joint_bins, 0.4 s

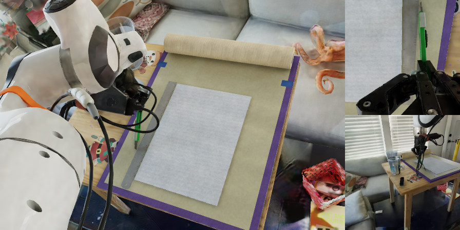R joints 16 3 -3 -109 -5 113 28, 569 111 94, 4 -6 -100, 23 97 -5, 7. Camera 151 -179 724, 51 26 -82, 13 -97 -22

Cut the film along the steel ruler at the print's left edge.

127 135 127 137 129 126 125 0
